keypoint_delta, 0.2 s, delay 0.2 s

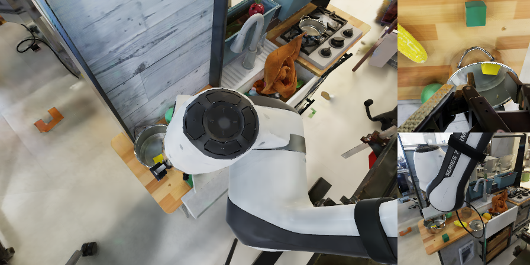R -55 498 179, -24 94 24, -75 -2 -66, 44. Camera 616, 0 90 45, 100 0 0

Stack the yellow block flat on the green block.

R449531538492503488498498496
